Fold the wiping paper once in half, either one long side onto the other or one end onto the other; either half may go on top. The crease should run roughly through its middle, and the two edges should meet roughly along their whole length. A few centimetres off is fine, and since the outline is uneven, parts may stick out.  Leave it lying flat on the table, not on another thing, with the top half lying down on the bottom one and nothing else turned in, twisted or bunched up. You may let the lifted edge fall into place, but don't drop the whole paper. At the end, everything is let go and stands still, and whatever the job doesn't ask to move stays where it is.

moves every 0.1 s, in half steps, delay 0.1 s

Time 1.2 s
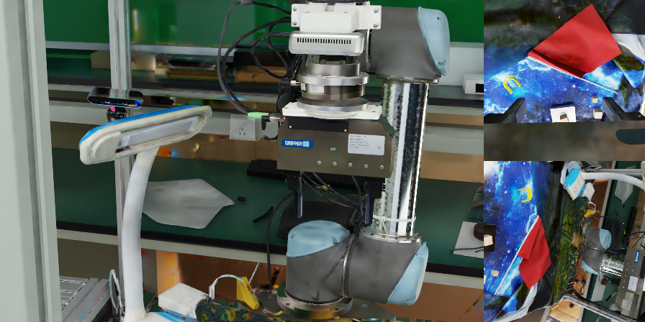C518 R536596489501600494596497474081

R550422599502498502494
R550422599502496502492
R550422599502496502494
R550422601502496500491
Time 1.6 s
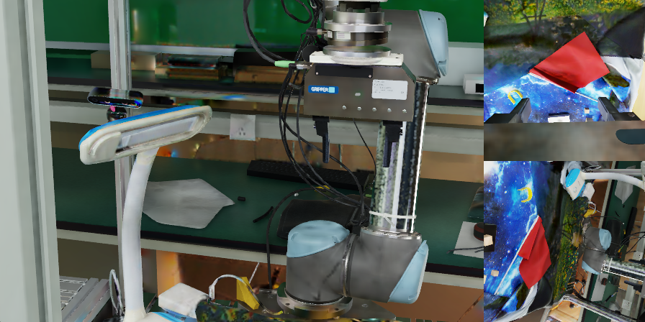C518 R545582507501600496597498475070

R550424601502498500494
R550424599502498500492
R550424599502496500494
R550424599502496500492
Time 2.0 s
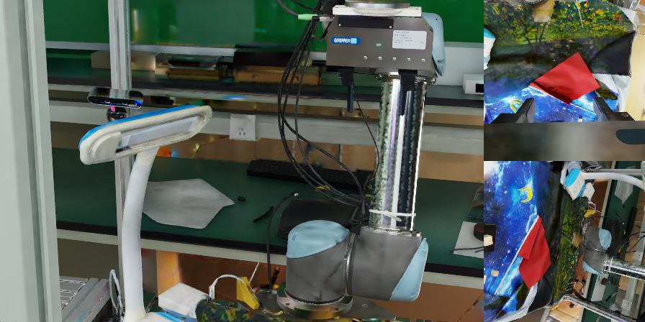C518 R554569525501600498597499477060

R550424601502496502494
R548424598502498502491
R548424598502496500494
R541434584502498500494
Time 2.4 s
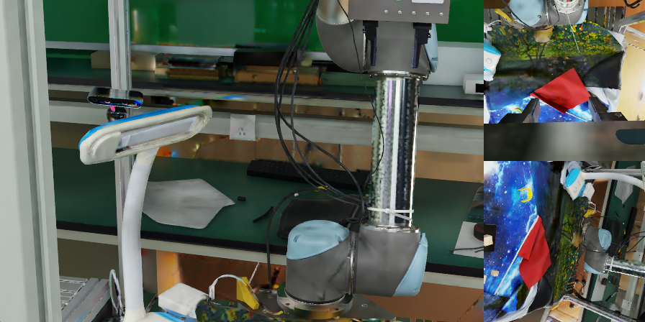C518 R563555543500600499598500479050

R536446569
R522466544502498500500
R514478529
R507490513
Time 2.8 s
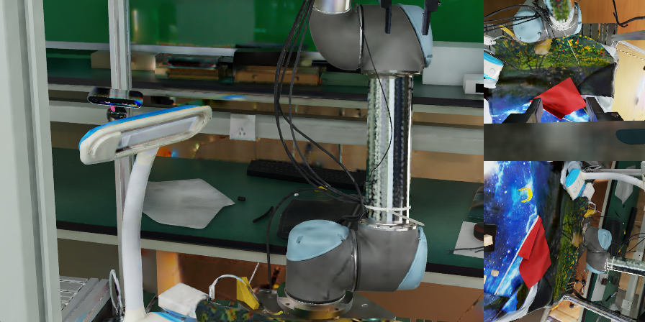C518 R568547553500600500598500480047

R503496506
hold
hold
hold
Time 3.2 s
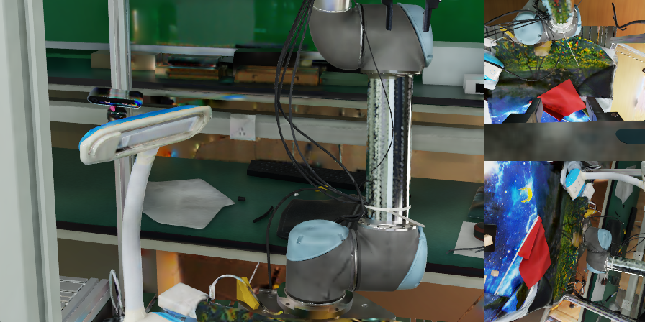C518 R569547553500600500598500481047

R502500502
R506500504
R513500507
R521500512500498500500
R527502516
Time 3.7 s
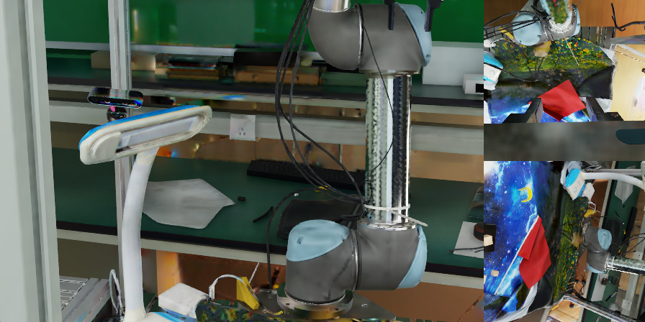C518 R571547555500600500598500481047

R530502521500496500500
R536502527500496500500
R539502533500494500500
R543502540
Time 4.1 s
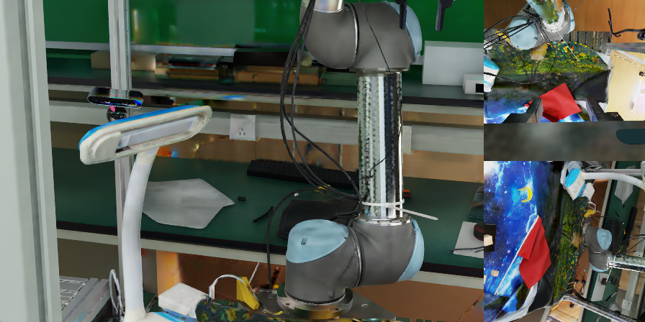C518 R577547560500600500599500483047

R544504548500494500500
R545504556500494500500
R543504564500492500500
R540504572500494500500
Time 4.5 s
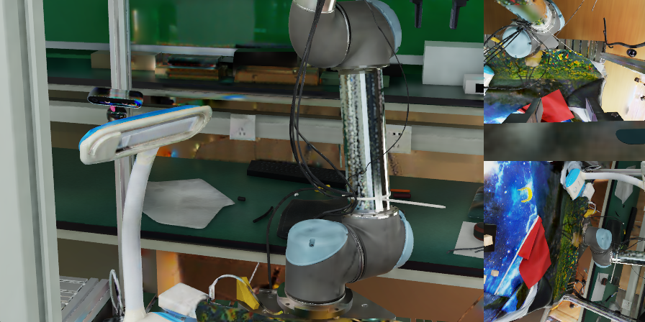C518 R585548569501600500599499487047

R535506579500492500500
R531506587500492500500
R524504592500492500500
R516504596500494500500
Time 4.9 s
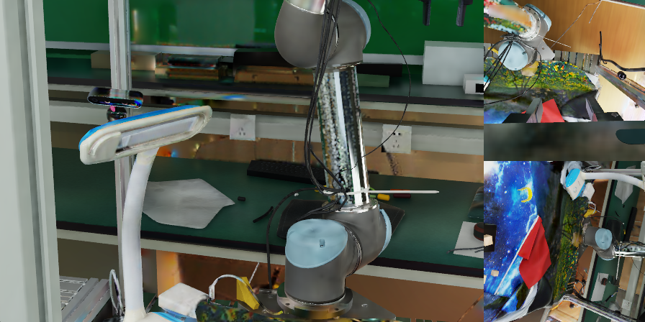C518 R591549585501600500600499492047

R508506601500494502500
R497506602500492502500
R487506603500492502500
R477504600500492500500
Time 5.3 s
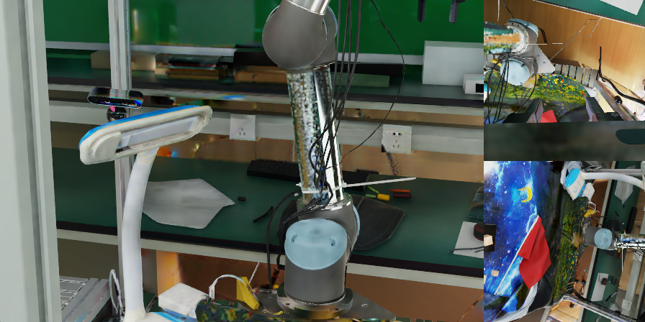C518 R591549603500600500600500496047

R469506600500494500500
R462504595500494500500
R454506590500494500500
R449504584500494500500
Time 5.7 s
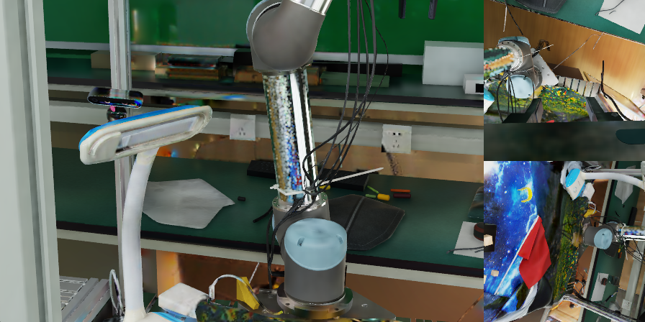C518 R584550621500600500600500500047

R445504576500494500500
R442504565500494500500
R443504557
R446504550500496500500
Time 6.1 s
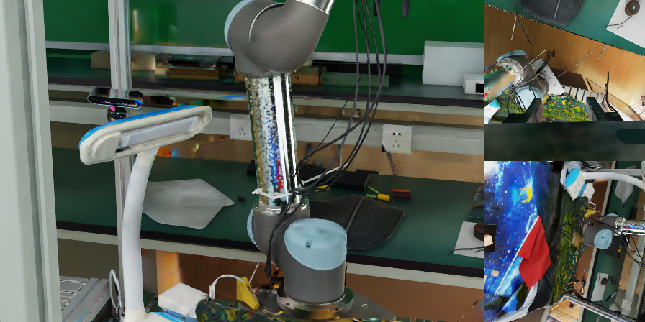C518 R574551633500600500600500504047

R448502542500496500500
R455502534
R464504527500496500500
R474502518
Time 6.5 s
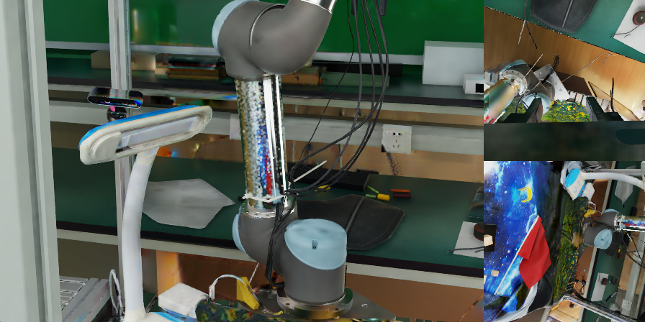C518 R565551640500600500600500506047

R485502511
R492500503
hold
hold
